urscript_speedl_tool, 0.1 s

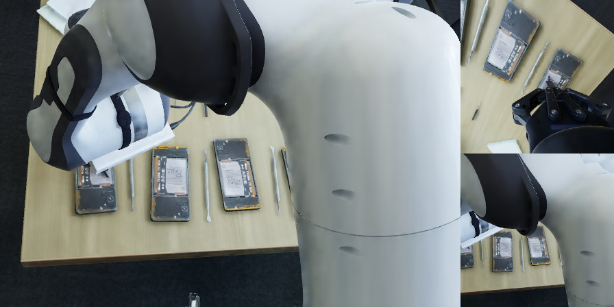R -78 830 505, 1 100 -1, -81 0 -58, 4. Camera 850, 16 82 55, 98 -19 0

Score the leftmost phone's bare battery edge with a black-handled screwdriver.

speedl(in_tool([0.000, 0.000, 0.000, 0.02, 0.03, 0.02]), a=5)
rq_move(249)
